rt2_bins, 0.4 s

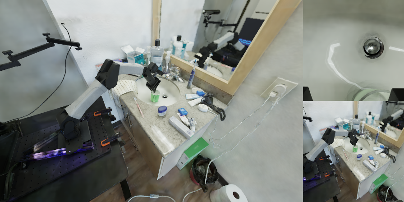R 581 147 -57, 52 8 -85, 18 -98 1, 31. Camera 196 -449 518, 38 61 -70, 85 -52 1

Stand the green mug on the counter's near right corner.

0 127 128 128 129 128 127 255
